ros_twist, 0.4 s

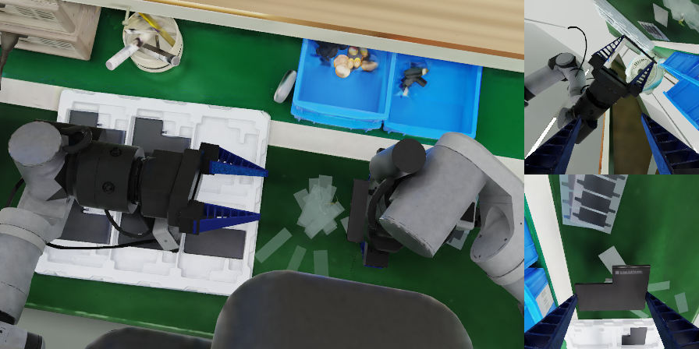R 268 -105 84, 2 5 -100, -100 -2 -2, 88. L 257 52 168, 0 -100 0, 78 0 -62, 79. Camera 137 26 1137, 15 2 -99, 16 -99 0

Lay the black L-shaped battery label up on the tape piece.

right_twist: {linear: {x: -0.002, y: -0.002, z: -0.009}, angular: {x: -0.10, y: 0.06, z: -0.05}}
right_gripper: {position: 0.076}
left_twist: {linear: {x: 0.000, y: 0.000, z: 0.000}, angular: {x: 0.00, y: 0.00, z: 0.00}}
left_gripper: {position: 0.080}
